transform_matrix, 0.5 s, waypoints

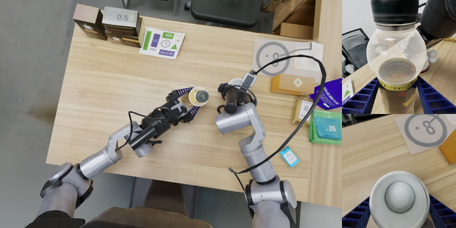R 520 -255 73, 61 -20 -76, -32 -95 0, 91. L 445 -75 154, 69 -71 -16, -73 -66 -21, 67. Camera 282 1 908, 10 1 -99, 15 -99 0
right matrix: 0.723 -0.318 0.613 0.520 -0.245 -0.948 -0.202 -0.255 0.646 -0.004 -0.763 0.073; gripper: 0.091
left matrix: -0.040 -0.726 0.687 0.445 -0.262 -0.656 -0.708 -0.075 0.964 -0.209 -0.164 0.154; gripper: 0.067

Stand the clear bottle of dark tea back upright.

right matrix: 0.723 -0.318 0.613 0.521 -0.245 -0.948 -0.202 -0.253 0.646 -0.004 -0.764 0.073; gripper: 0.103
left matrix: -0.040 -0.726 0.687 0.445 -0.262 -0.656 -0.708 -0.075 0.964 -0.208 -0.164 0.154; gripper: 0.027
